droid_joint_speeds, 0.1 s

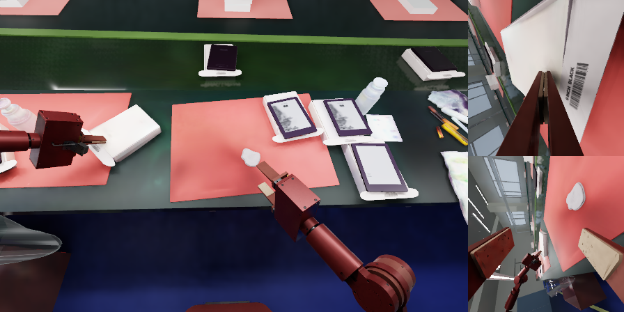R joints 131 -94 -102 -109 25 41 62, 597 -93 107, 83 48 -28, -24 -14 -96, 74. L joints -37 34 28 -82 45 -21 -35, 753 371 52, 50 -50 -71, -50 50 -71, 0. Base. Head 0 60. Camera 402 -2 560, 50 -4 -87, -3 -100 3

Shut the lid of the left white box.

[0.00, 0.00, 0.00, 0.00, 0.00, 0.00, 0.00, 0.00, -0.30, -0.09, 0.22, -0.20, 0.17, -0.11, -0.36, 1.00, 0.000, 0.000, 0.00, 0.00, 0.00]
